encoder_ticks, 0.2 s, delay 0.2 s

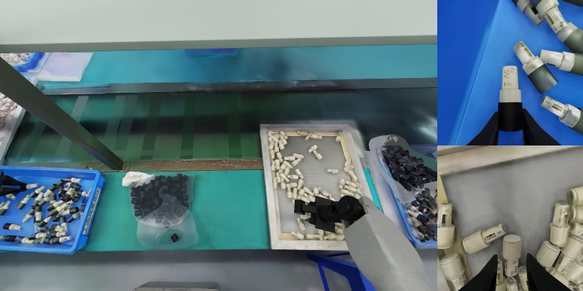R joints -24 -74 48 78 -6 -6 63, 485 -575 47, 5 22 -98, 97 -23 0, 27. L joints 46 56 -63 -41 23 -20 73, 610 550 31, 12 -57 -81, -98 -19 0, 22. Camera 398 -261 806, 45 1 -89, -1 -100 -2
1773,1205,2589,2938,1981,1980,2765,27,2571,2690,1335,1577,2314,1826,2879,22

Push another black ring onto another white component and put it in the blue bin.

1773,1205,2589,2938,1981,1980,2765,28,2570,2690,1335,1577,2313,1826,2878,39
